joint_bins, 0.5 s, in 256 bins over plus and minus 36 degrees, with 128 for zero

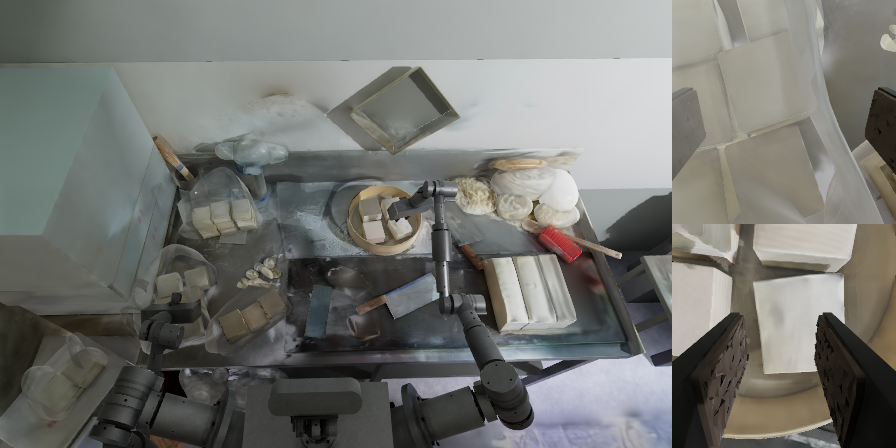R joints 153 -91 -61 -49 5 94 -17, 711 -310 129, 25 11 -96, 29 -96 -4, 32. L joints 94 111 -87 -136 6 95 -13, 365 454 148, 54 2 -84, 2 -100 -1, 78. Camera -99 -24 1400, 52 -2 -85, -2 -100 1

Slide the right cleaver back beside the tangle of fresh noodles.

79 173 158 92 155 170 44 103 128 128 128 128 128 128 128 255
